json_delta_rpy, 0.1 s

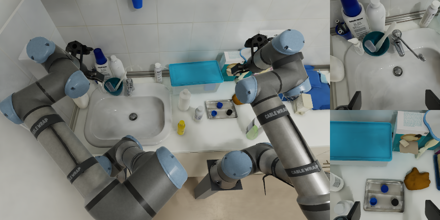R 374 -368 390, 44 0 -90, 7 -100 4, 88. L 361 326 393, 42 -10 -90, -20 -98 1, 88. Camera -195 12 1015, 52 -1 -85, -4 -100 -1

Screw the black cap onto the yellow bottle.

{"right": {"position": {"x": -0.1, "y": -0.6, "z": -4.0}, "rotation": {"roll": -0.2, "pitch": 0.2, "yaw": 0.5}, "grip": 0.92}, "left": {"position": {"x": -1.0, "y": -4.4, "z": -4.1}, "rotation": {"roll": -0.5, "pitch": 0.3, "yaw": -1.2}}}
